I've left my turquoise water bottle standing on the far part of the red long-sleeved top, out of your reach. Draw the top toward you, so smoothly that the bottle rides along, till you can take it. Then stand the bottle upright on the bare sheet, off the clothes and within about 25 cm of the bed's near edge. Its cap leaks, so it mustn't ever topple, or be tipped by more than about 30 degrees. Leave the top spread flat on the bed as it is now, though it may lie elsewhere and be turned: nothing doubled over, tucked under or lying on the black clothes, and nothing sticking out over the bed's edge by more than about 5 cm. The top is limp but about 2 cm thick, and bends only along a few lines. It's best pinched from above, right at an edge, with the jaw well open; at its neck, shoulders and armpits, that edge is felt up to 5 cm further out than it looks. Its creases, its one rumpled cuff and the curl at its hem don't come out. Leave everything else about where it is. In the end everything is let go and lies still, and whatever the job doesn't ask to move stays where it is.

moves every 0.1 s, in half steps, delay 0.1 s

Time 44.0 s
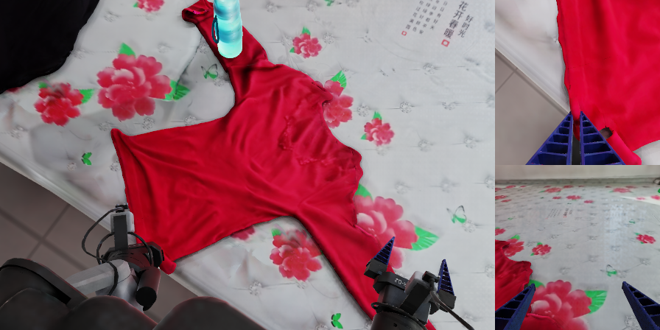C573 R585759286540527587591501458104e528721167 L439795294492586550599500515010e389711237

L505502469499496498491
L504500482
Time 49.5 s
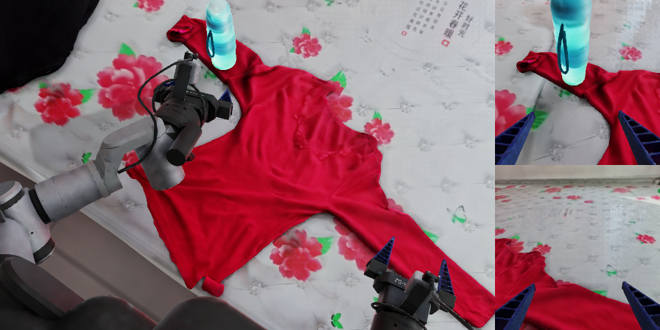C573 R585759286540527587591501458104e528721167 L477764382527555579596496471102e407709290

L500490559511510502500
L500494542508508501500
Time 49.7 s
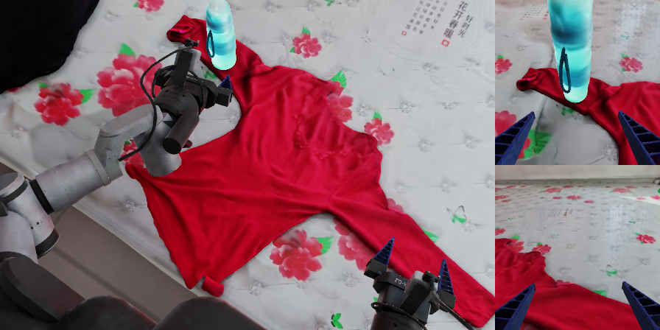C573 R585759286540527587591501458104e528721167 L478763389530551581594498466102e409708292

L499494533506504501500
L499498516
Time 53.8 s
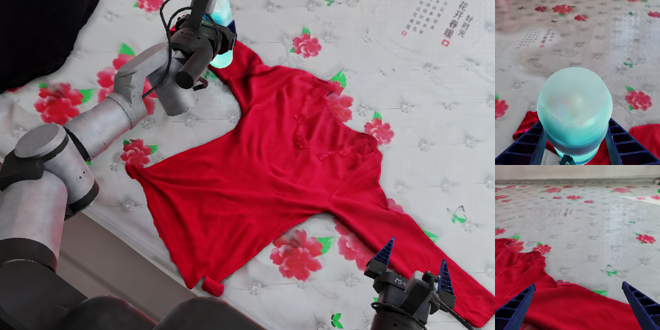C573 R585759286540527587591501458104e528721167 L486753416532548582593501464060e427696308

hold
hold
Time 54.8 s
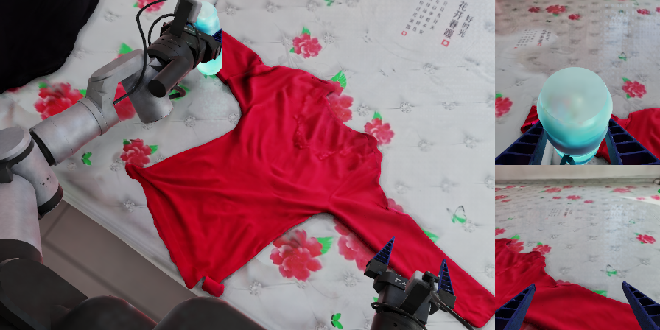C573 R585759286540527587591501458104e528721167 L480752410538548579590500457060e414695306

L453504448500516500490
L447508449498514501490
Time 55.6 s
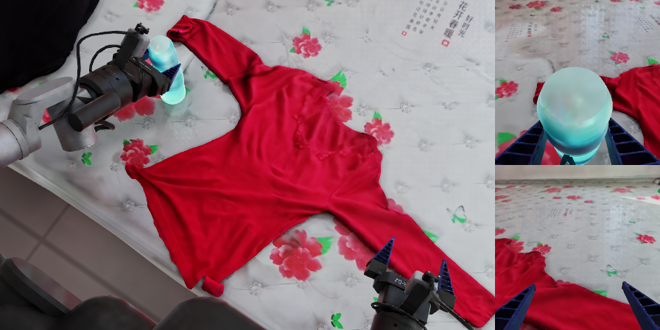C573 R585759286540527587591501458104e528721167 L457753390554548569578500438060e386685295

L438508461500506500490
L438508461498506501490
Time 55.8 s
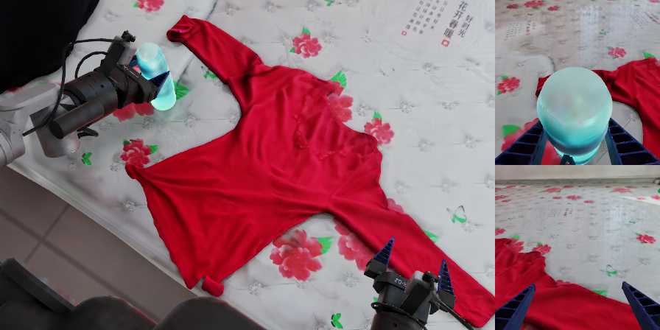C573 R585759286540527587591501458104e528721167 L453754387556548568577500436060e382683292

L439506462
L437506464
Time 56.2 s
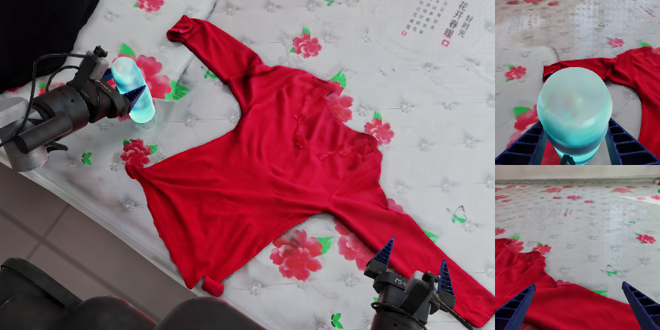C573 R585759286540527587591501458104e528721167 L439755378558548566575500434060e375679284

L439506462
L439506462
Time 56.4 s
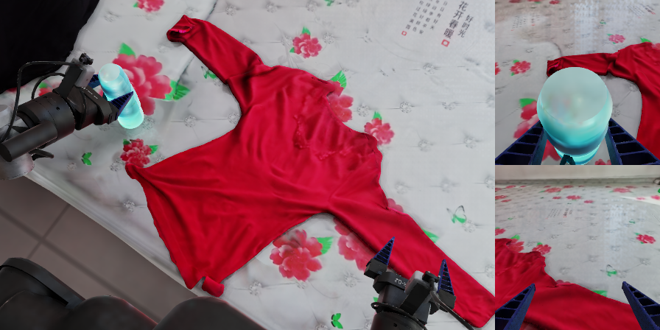C573 R585759286540527587591501458104e528721167 L433755374558548566575500434060e372678280

L436506462
L436506462500500500490
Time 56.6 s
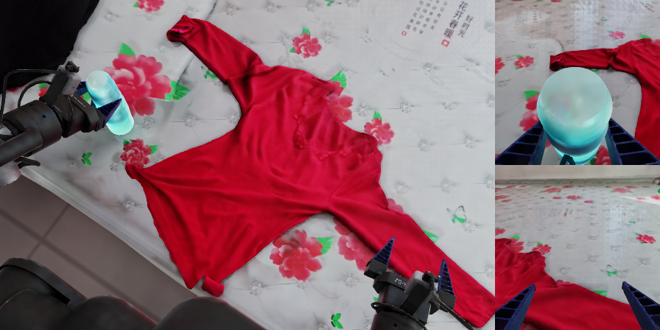C573 R585759286540527587591501458104e528721167 L428755371558548566575500434060e370677277

L435508463
L435508463e488482476
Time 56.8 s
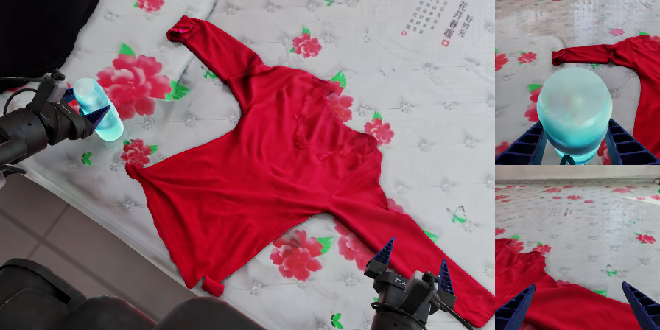C573 R585759286540527587591501458104e528721167 L421756367559548565574500433060e368675273

L444506469e491482484
L451506473
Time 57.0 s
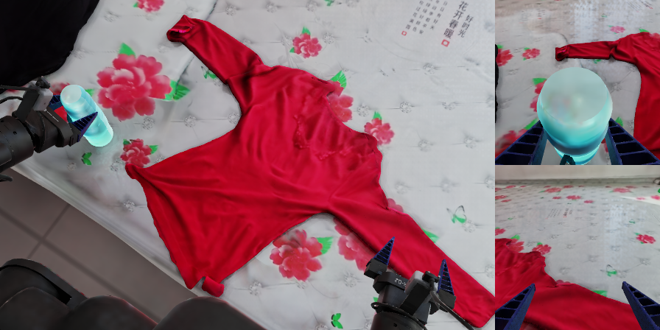C573 R585759286540527587591501458104e528721167 L416756364559547566574500433060e367674270

L464504481
L474502487
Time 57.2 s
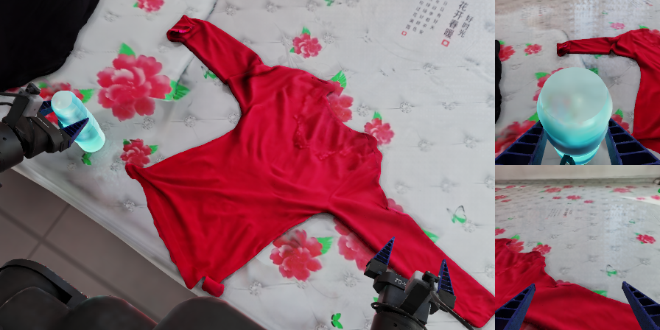C573 R585759286540527587591501458104e528721167 L411756361559548565574500433060e366672269

L485502493
L492502499
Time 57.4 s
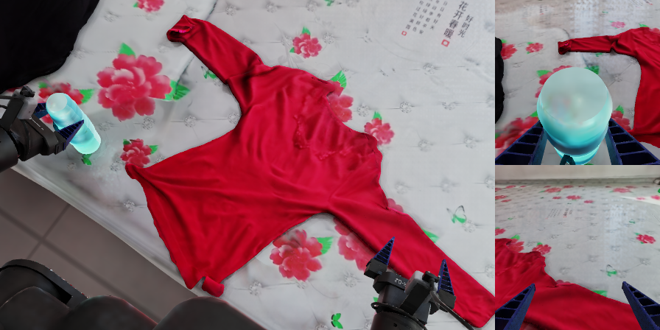C573 R585759286540527587591501458104e528721167 L409757360558548565574501433060e366672268

hold
hold
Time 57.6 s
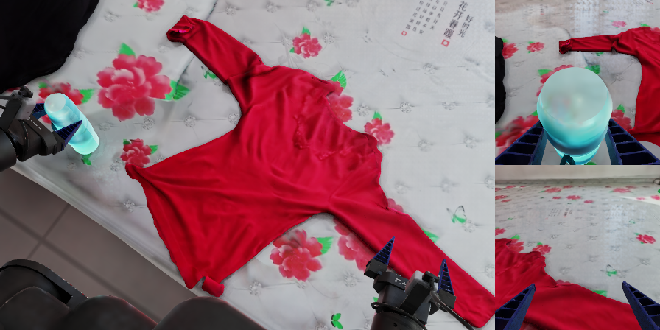C573 R585759286540527587591501458104e528721167 L408757360558548565575501433060e366672268

hold
L499506498
L499512498
L499514498
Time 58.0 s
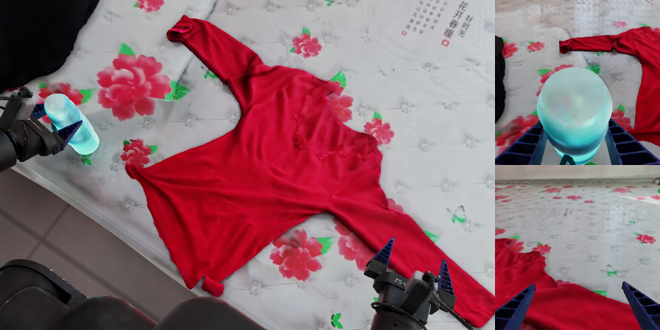C573 R585759286540527587591501458104e528721167 L408757360558548566575500434060e366673268

L500512500
L500510500
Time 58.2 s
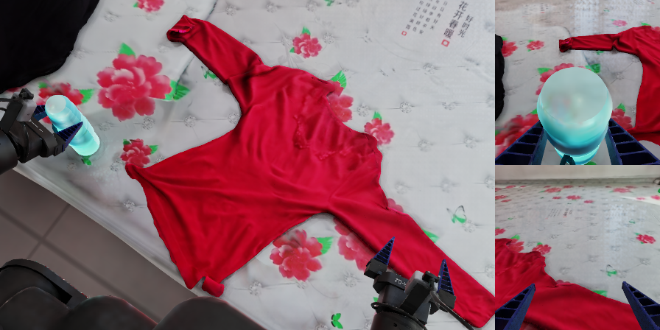C573 R585759286540527587591501458104e528721167 L408759359558548566575500434060e366674268

L502508499
L500510500
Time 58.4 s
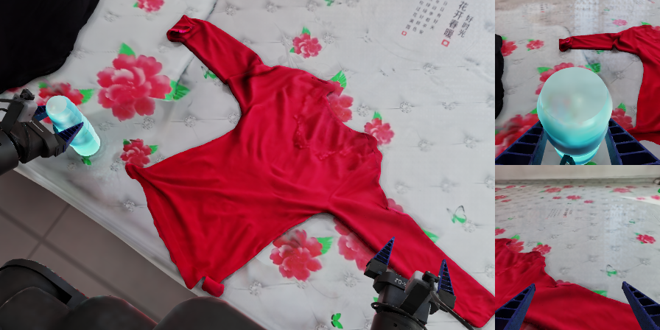C573 R585759286540527587591501458104e528721167 L408759360558548566575500434060e367674268

L500510500
L499510498
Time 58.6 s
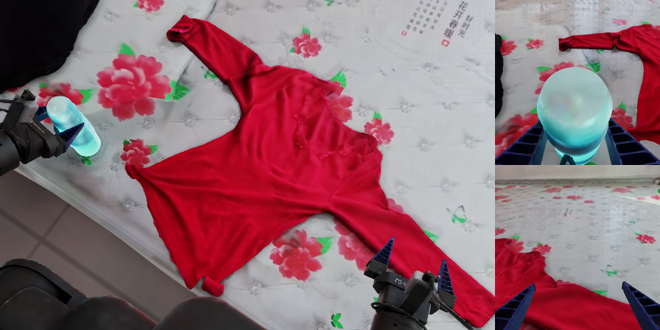C573 R585759286540527587591501458104e528721167 L408760360558548566575500434060e367675268

L500510497
L500510500
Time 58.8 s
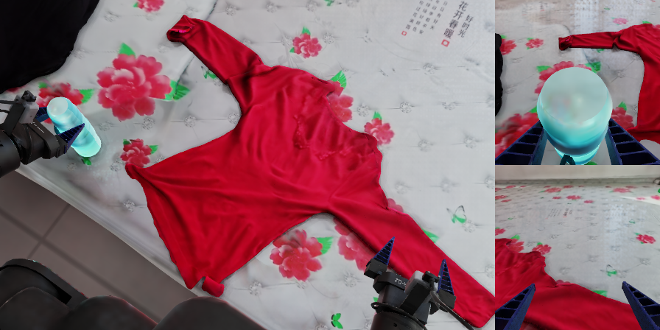C573 R585759286540527587591501458104e528721167 L408761359558548566575500434060e367676268

L500508500
L499510498
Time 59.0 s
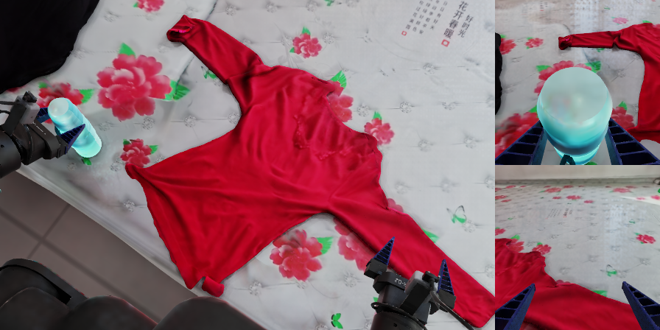C573 R585759286540527587591501458104e528721167 L408762360558548566575500434060e367677269

L500500500
L500500500500500500490
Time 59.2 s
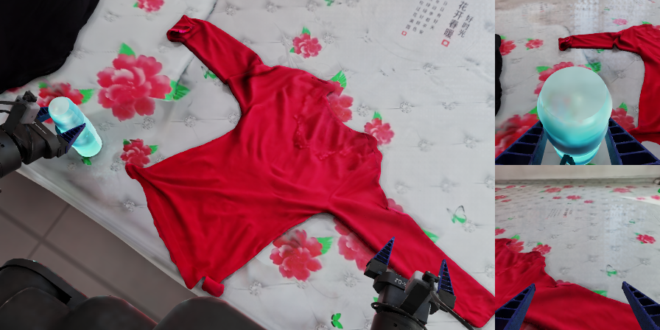C573 R585759286540527587591501458104e528721167 L408762360558547566575500434060e368677269

hold
hold
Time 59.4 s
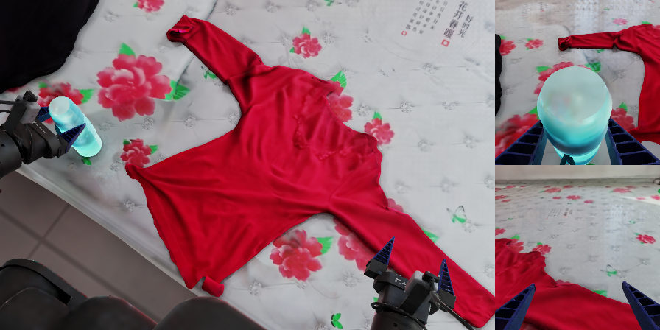C573 R585759286540527587591501458104e528721167 L408762360558547566575500434060e368677269

hold
hold
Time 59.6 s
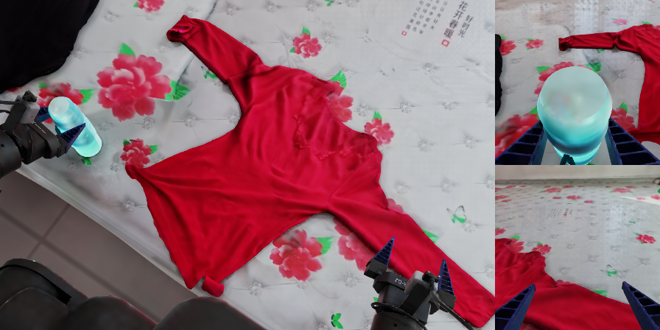C573 R585759286540527587591501458104e528721167 L408762360558547566575500434060e368677269

L500502500500500500534
L500502500500500500534
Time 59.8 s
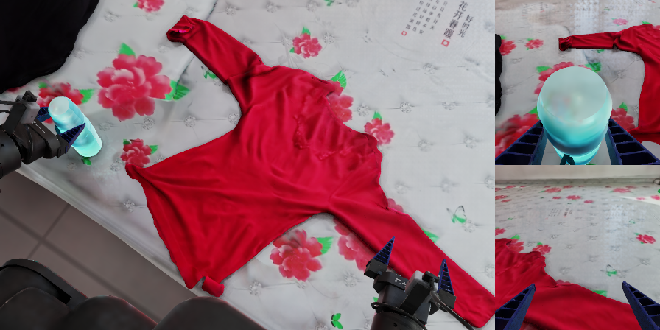C573 R585759286540527587591501458104e528721167 L408762360558547566575500434060e368677269

L499502498500500500527
L499502498500500500508
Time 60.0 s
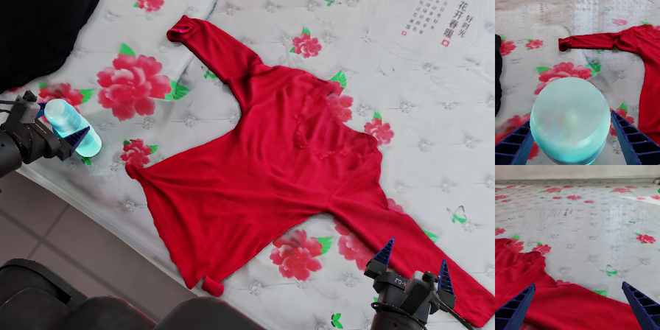C573 R585759286540527587591501458104e528721167 L408762360559547566575500434088e368677269

hold
hold
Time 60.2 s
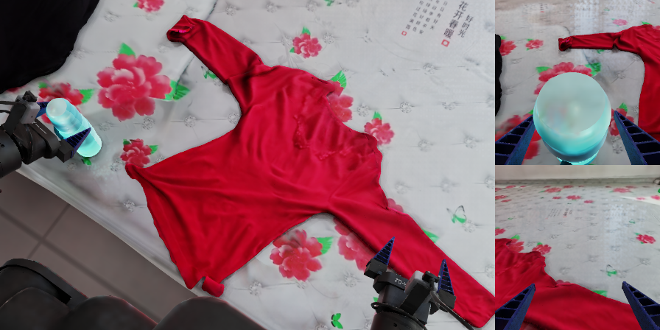C573 R585759286540527587591501458104e528721167 L408762360559547566575500434092e368677269

hold
L486496483500500500511
L471492466500500500511
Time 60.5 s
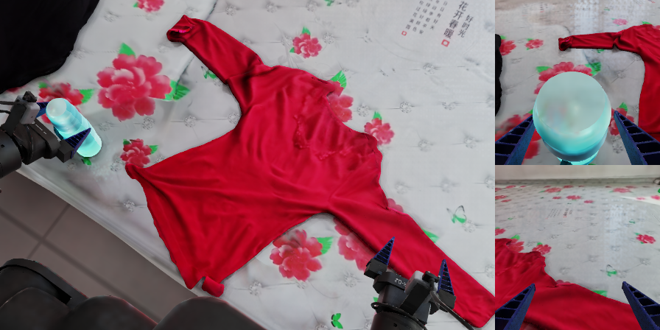C573 R585759286540527587591501458104e528721167 L408762359559547566575500433094e367677268

L452488450498498501506
L444482442
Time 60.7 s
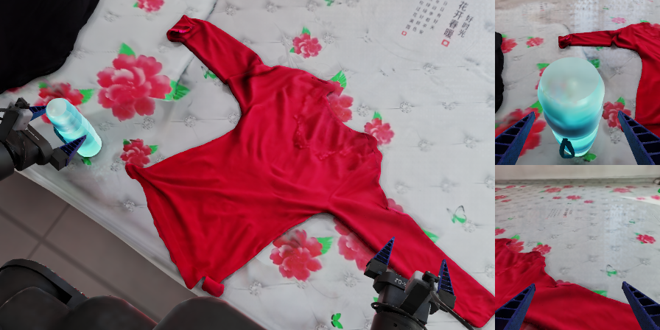C573 R585759286540527587591501458104e528721167 L404761355559547566575500433102e366675265

L450486447
L460488457
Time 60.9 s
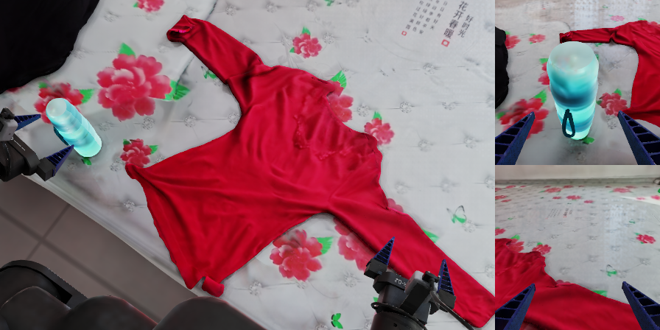C573 R585759286540527587591501458104e528721167 L399759349558548566575500434102e365672261

L479492478
L491496494
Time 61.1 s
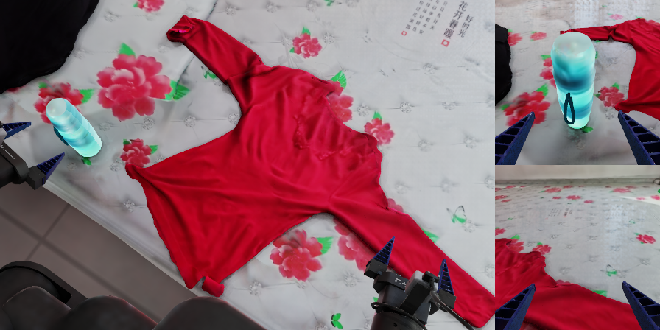C573 R585759286540527587591501458104e528721167 L395759345558548566575500434102e364671259

L500496503
hold
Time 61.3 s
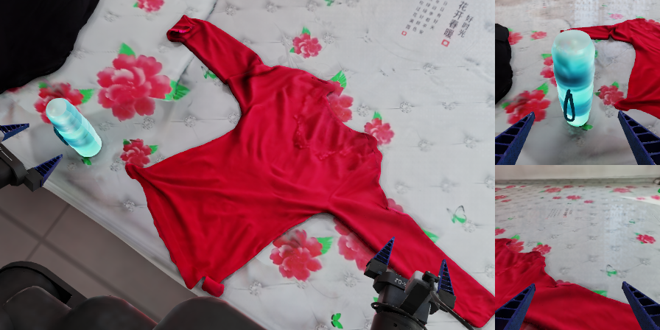C573 R585759286540527587591501458104e528721167 L395758345558548566575500434102e364670258

hold
hold
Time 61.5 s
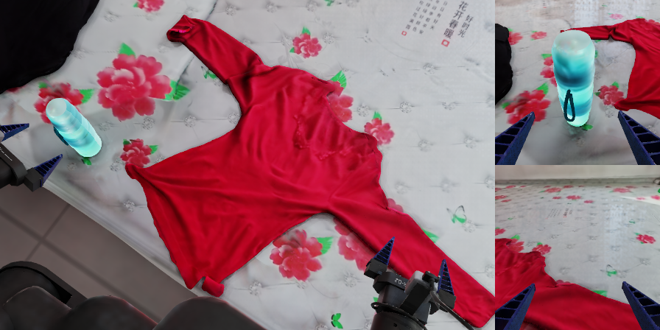C573 R585759286540527587591501458104e528721167 L395758345558548566575500434102e364670258

hold
hold
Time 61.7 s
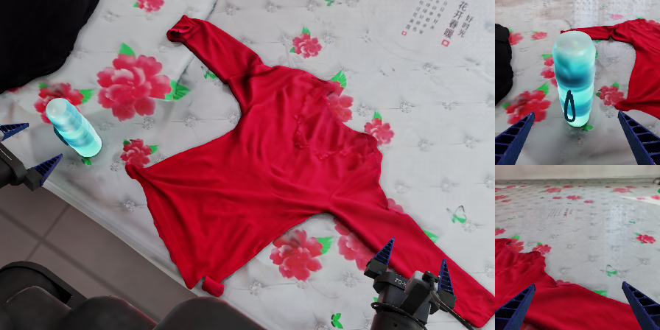C573 R585759286540527587591501458104e528721167 L395758345558548566575500434102e364670258

hold
hold
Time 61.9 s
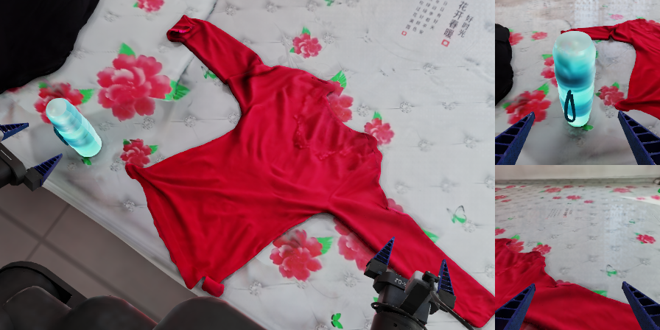C573 R585759286540527587591501458104e528721167 L395758345558548566575500434102e364670258

hold
hold
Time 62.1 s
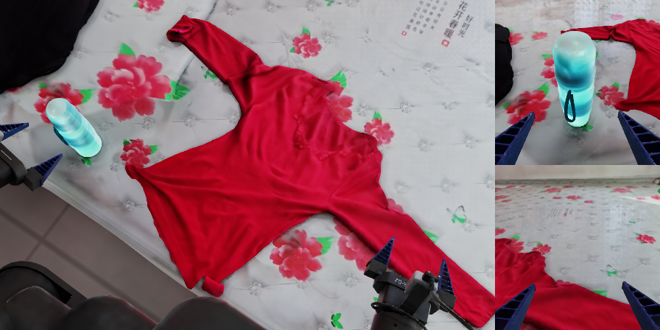C573 R585759286540527587591501458104e528721167 L395758345558548566575500434102e364670258

hold
hold
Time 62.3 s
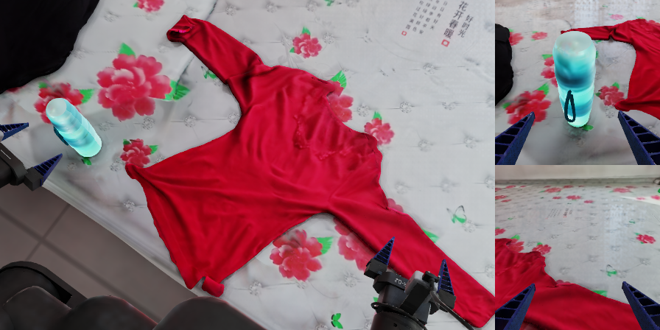C573 R585759286540527587591501458104e528721167 L395758345558548566575500434102e364670258

done
